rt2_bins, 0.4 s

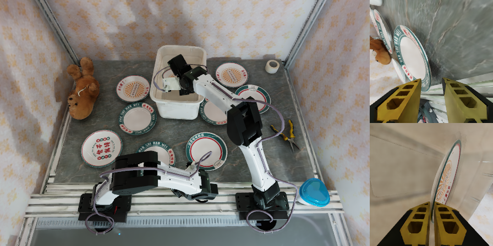R 494 -9 141, 60 4 -80, 79 12 60, 5. L 101 59 32, 50 47 -72, -53 -49 -69, 37. Camera -170 -5 946, 50 0 -87, -1 -100 0

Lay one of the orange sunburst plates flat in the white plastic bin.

0 130 127 107 128 130 126 205 140 137 127 129 128 126 158
